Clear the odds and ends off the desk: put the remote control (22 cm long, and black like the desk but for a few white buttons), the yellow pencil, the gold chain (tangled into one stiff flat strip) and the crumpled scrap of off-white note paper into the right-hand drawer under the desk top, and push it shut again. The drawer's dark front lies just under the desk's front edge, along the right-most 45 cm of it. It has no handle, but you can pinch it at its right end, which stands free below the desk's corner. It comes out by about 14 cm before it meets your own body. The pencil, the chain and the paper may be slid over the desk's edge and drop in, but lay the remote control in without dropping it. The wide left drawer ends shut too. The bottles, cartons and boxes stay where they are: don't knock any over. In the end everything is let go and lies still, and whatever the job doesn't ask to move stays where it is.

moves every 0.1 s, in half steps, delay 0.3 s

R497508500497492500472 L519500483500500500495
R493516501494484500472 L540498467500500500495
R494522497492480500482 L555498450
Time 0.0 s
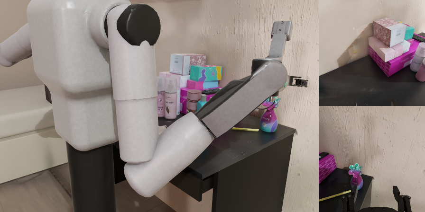C517 R594547447555524580583498444071e494577378 L442548597582556516518502402071e360533511

R494524497492478500500 L558498448e491498487
R496524496492478500500 L559498446499502501500e491494490
R497516497494488500500 L534504463
R497516497494488500500 L539500462
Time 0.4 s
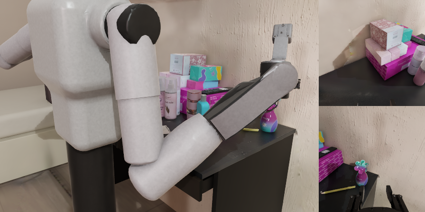C517 R592550448543527586590495456043e497576373 L451547590582555517519502402066e360534510

R492520500494480500500e525476453 L549500456
R493526498492478500500e531470442 L561496445
R496524496492486500500 L540496461
R496520498494484500500 L540498461500502500500
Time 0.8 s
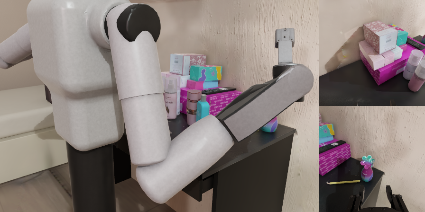C517 R590553448532529590595494468043e502573367 L459547582581557517519501402066e360534509

R492522500494478500500 L550498457499498501500
R493524498492478500500e538458450 L559496446
R497514500494486500500e528460448 L542496462
R496524496490486501500 L543498464499502501500
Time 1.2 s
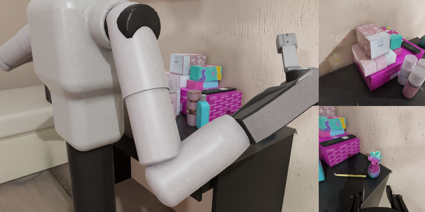C517 R589557447520534592598492482043e507568359 L468547574580557517520501402066e361537509

R490526498492480500500 L554500459499498501500e512496522
R492524500492476500500e541456468 L563496448501500501500e514492528
R497514500494484500500e533454465 L542502462
R499520496492486500500 L543500464500500503500
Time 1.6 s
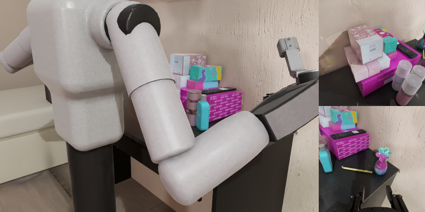C517 R587561447508538592599490495043e513561352 L478547567580558518522500402066e364538512

R492526497492480500500 L554502462498496504500
R493522498492478500500e542452484 L566498451500498503500e527474551
R499512501494486500500e534450478 L547496466e508456541
R499520496493486498500 L543504470501498507500
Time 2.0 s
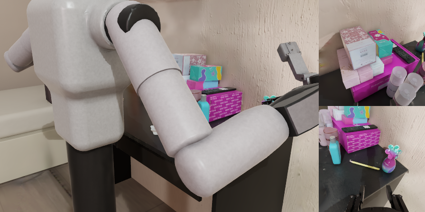C517 R585565447495542591599490510043e520554348 L487549560577560519525499403066e367537517

R492524497493480498500 L554508464498492507500
R493522498492478500500e541460503 L564502458501494507500
R499512501494486500500e534456493 L541502471503498506500e523376555
R499516496493486498500 L538502479504494507500e559514536
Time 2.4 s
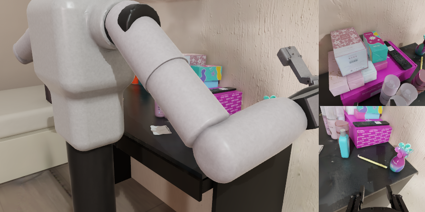C517 R583569447483546587597491523043e527547347 L498549554575562522530497405066e372529527

R492522497493480498500 L551504473502492509500
R492522497493478498500 L585492448494496500500
R496512501497486500500e529464506 L557490473
R496514496494486500500e532450503 L552496471499496501500e577516519
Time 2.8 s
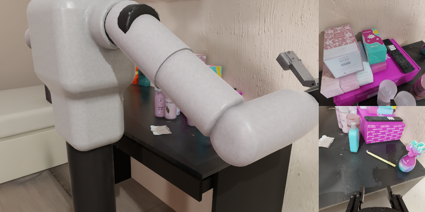C517 R582573446472550582593492536043e533541348 L507552548569567526535500406066e383525536

R492524491490480498500 L557504473498490507500e594508520
R491526490490478498500 L571504463497492506500
R497512494494486497500 L551500476
R495516491494486497500 L549506477497494503500e566488510
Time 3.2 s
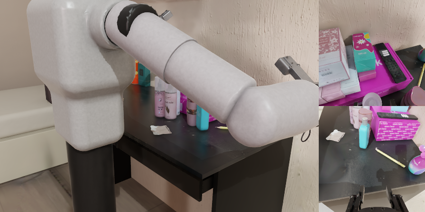C517 R579577446461552576587494549043e539534350 L518552542566570529541500409066e402536540

R485524489494478500500 L558512480498488507500e580460520
R484532485490476498500e542430538 L569512472497490508500
R495516488492484497500e528450528 L545502487500494506500
R485524481492484497500e520462522 L540506499501494504500e548458508
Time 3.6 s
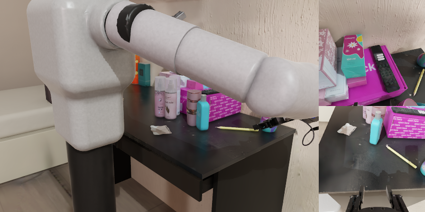C517 R575582445452555569580496560043e545525354 L529554537562572531546499411066e418535542

R469538474493480498500 L548516502498490507500e556462503
R462544473493480498500 L552520498498490507500
R459538470496490501500 L545516505498492504500
R451536464e487490474 L536518507497494506500
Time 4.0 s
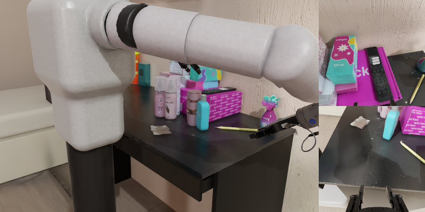C517 R571588441444558559571498570043e550517358 L539556535557576533551499414066e431527544

R447540453e481488464 L533518510497494506500e536468498
R466524469 L521512505e521458502
R466520471501504501500 L518506514503494503500
R457528464503508503500 L521510514500494503500
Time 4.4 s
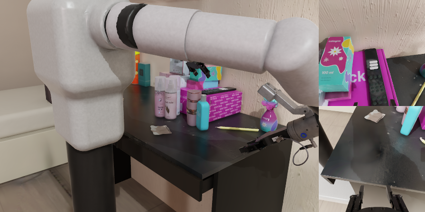C517 R562596434442559555568499573043e548515355 L547561535552578533555499417066e440524543

R450532454500508506500 L522514510497496503500
R450532454501508504500 L521516511498496504500e521474497
R448532455503508503500 L524516511498494504500e526468496
R466522469 L515504513
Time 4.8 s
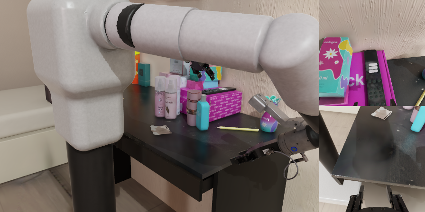C517 R554601428443558559571499570043e545514349 L551562537550579535558499418066e445519542

R472518474 L511504509
R470518476501504501500 L514510506499498501500
R465522470500506503500 L515510508e517484495
R470520473 L514510506500496503500e516482494
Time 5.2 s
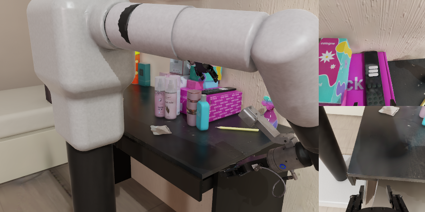C517 R547605422445556561574498568043e541513344 L554564538548580535560500420066e449516541

R476514479500502503500 L509504510
R478512482500504503500 L510506505
R482512484 L510506508499498501500
R484510485 L510506508
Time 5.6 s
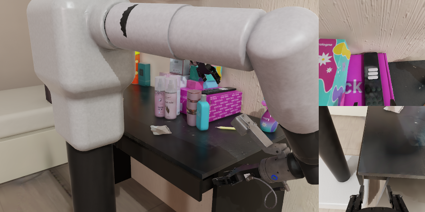C517 R542609417446555563576499565043e539512342 L557566539546581536561500421066e451515540

R488508489 L510506505499496501500
R489506491500502500500 L510506505
R489506491 L506504503e509488498
R489506491 L501504504e503486500
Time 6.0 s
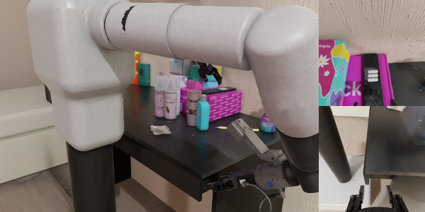C517 R539611415446555564576500564043e538512341 L558567540545582536562500422066e453514539

R490506492501502501500 L501498504
R490504492 L501500504
R491506490
R491506490
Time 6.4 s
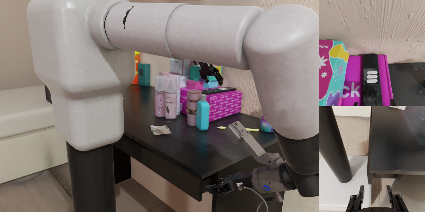C517 R537612414447555565577499563043e537512340 L559568540545582535562500422066e454513539

R493504493
R497502497
hold
hold
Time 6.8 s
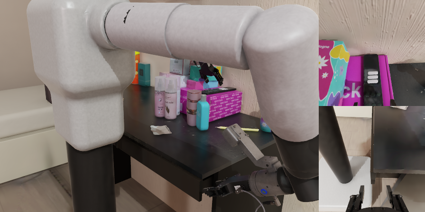C517 R536613412447554565578499563043e537512340 L559568541544582536563500422066e454513539

R487514509499502501495 L512516511
R474528518499502501495 L524532521
R465532527 L526544525
R467530530 L527544524
R472524525 L515532513
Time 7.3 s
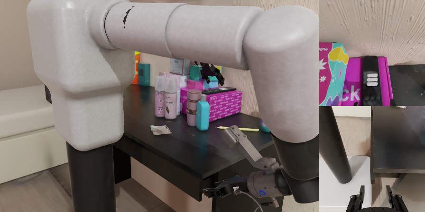C517 R534615414448555566578499562039e538513341 L562571543545582536562499422066e455514538

R476518519 L501520504
R485510511500500500467 L497512500
R493506504500500500467 L500512500
R497504500499500501479 L500510500499500501460
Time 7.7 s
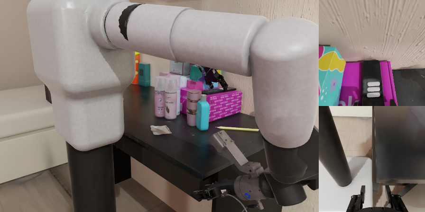C517 R529620419448555566578500562039e540515344 L566577546545582536563500422066e458516536

R496502498499498501494 L497508500499500501460
R496502498499498501493 L497504500500500500460
R496502498499498501493 L499504499500500500460
R475502482 L499504499500500503460
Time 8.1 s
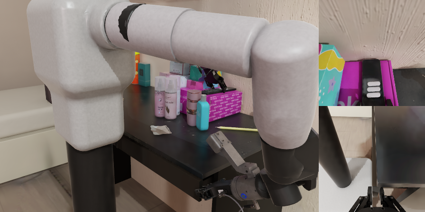C517 R529620420448554566579499562013e540516344 L566578546544582536563500422046e459516535

R456502467 L499504499500500503460
R437502452 L499488499
R432502446 L499470499
R441502453 L500464500e496496504
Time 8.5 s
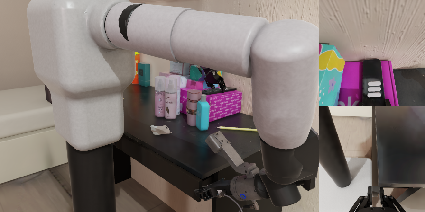C517 R526620418449555566579499562013e539515343 L566578546544582536563500422046e459516535

R441502453 L503454500e496496504
R437502452 L503454494
R443502455 L504456496
R445502458 L506472497
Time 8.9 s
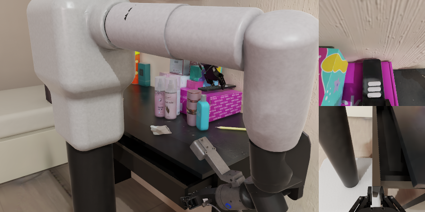C517 R516620410448554566578498562013e536512339 L565573546543583536563501423046e459515535

R448502461 L503486497
R455502465 L502492496
R465502473 L503494497
R481500485499500501521 L503494497
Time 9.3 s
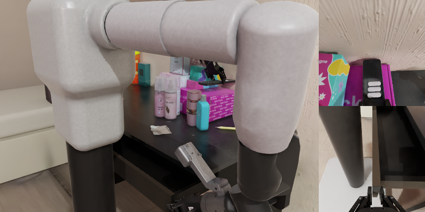C517 R506620402448554566578498562013e533509336 L565568546543583536563500423046e459514536

R492500491499500501521 L503492497
R499498496500500500516 L501494499
L501496499
R515486489
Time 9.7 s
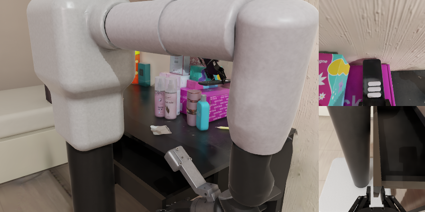C517 R501621398447554565578500563030e532508335 L565568546543583536563500423046e459513536

R525472477
R530456486
R526452498
R522456507
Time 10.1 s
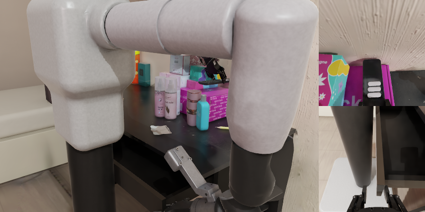C517 R502618396446554565577501564033e530506334 L565567546543583536563500422046e459513536

R518466505e488472495
R514476504e497478500
R506480500
R506480500
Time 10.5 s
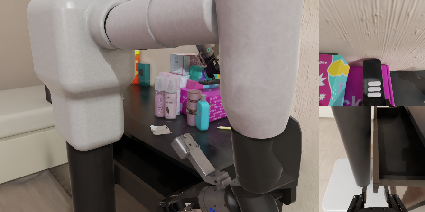C517 R506610396447555565578500563033e525500331 L565567546544583536563500422046e459513536

R508482503
R507486502
R508486503
R508486503
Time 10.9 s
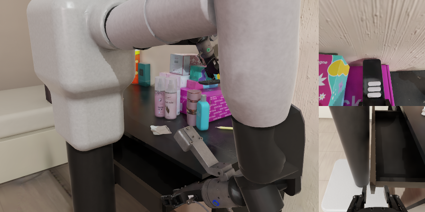C517 R507606395447554565578500563033e524497330 L565567546544583536563500422046e459513536

R508486503
R507488502
R507494502
R506498503
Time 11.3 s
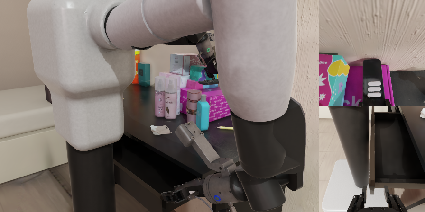C517 R507604396447554565578500563033e523495330 L565567546544583536563500422046e459513536

R506498503
R506498503
R504498502
hold
hold
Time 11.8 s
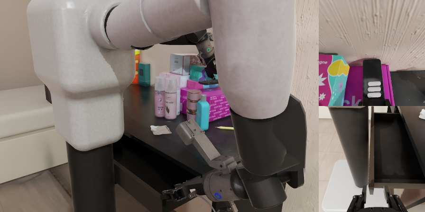C517 R508603396447555565578500563033e522495329 L565567546544583536563500422046e458513536

hold
L487490480499508499490
L474482459500516497490
L463476447501522499490
L462474443500522500490
L462470443499522499490
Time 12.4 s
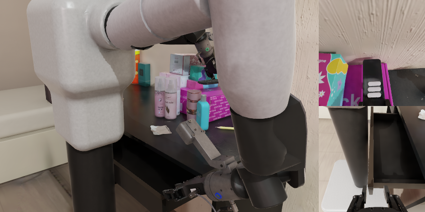C517 R508603396447554565578500563033e522495329 L563565542546582533559500419046e456513538

L475480463499514499490
R511496512497500497511 L473482465500514500490
R521494524496498496511 L467478452500518500490
R525492531495496494507 L462472443500522497490
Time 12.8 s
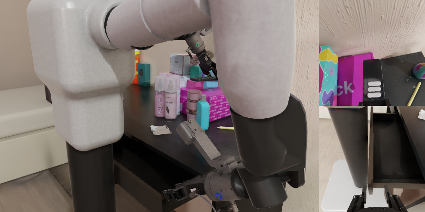C517 R508603396447554565578500563033e522495329 L557561532551582526547499412046e449511542

R516496521 L474482462501516499490
R524492530495496494500 L472482460500516500490
R538492542492496491500 L464476449499518499490
R545486556493494490500 L462472443499522499490
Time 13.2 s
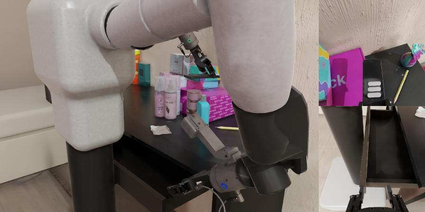C517 R512602401449558563577499564043e522495329 L551556523554582520535500406046e444510544

R528490540496496493500 L474482462500516500490e480472507
R529488541495496491500 L474486462501514499490e480472507
R539490546491494490500 L463488453501520499490
R548484559492492488500 L456488437500524500490
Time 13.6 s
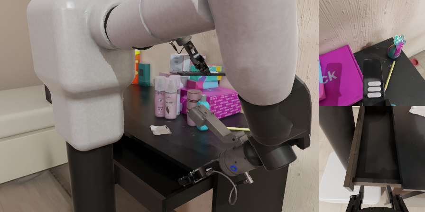C517 R520600409451565558576498565043e523496330 L545552513556582512523498403046e440508545

R531490540496496493500 L469492460500516500490
R529490541496496493500 L472504460499516499490
R537492547492496491500 L466516453499520499490
R547484560492494488500 L458522441500526500490e478504506
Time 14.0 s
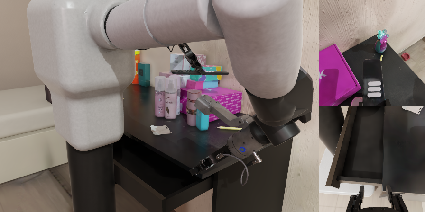C517 R528599417454571553573497568043e526500331 L538550503558581505509499400046e436505547

R531490540493494493500 L471516462500518500490e486500502
R532490541495494491500 L473528468500516500490
R542492546491496490500 L471542459500518500490
R547486558492494488500 L460556447498522504490
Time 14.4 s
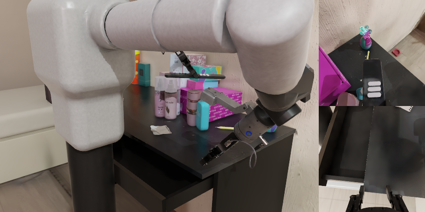C517 R536597426457577547571497570043e531505335 L532552494559581496495499400046e432507547

R531490540496494493500 L471538465498516504490
R532490541496496493500 L470540467499514501490
R542492546491496490500 L469546460499518499490
R545486559492494488500 L460560450497522503490
